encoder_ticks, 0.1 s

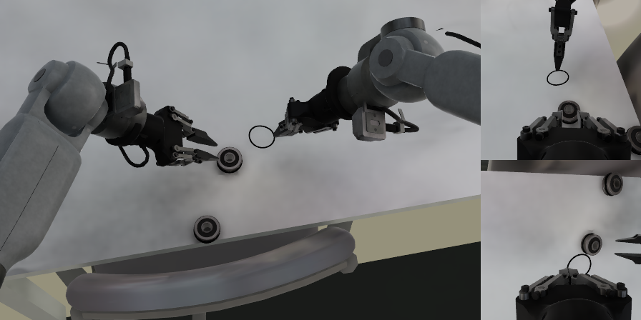R joints 18 48 -88 70 -37 36 -10, 564 -127 50, 15 49 -86, 5 86 50, 1. L joints 9 -70 31 -52 -6 7 65, 548 -17 62, -5 -67 -74, -100 8 0, 25. Camera 118 17 1083, 37 -7 -93, -18 -98 0
2257,2598,1051,2850,1631,2455,1935,1,2154,1254,2399,1454,1978,2131,2792,25

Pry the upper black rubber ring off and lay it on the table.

2276,2595,995,2809,1628,2472,2004,0,2154,1254,2399,1454,1978,2131,2792,25
